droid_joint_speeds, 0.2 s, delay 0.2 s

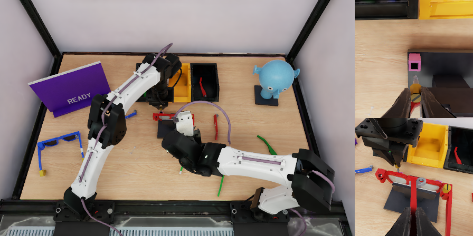R joints 67 81 50 -15 44 33, 249 -24 181, 85 18 -50, 24 -97 4, 5. L joints -33 137 130 -83 0 -33, 386 49 98, 0 1 -100, -1 -100 -1, 11. Camera -164 -6 964, 50 -1 -87, 0 -100 1

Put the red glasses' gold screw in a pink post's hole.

[-0.01, 0.01, 0.00, -0.02, -0.03, -0.01, 1.00, -0.01, -0.01, 0.00, 0.00, 0.00, 0.00, 1.00]
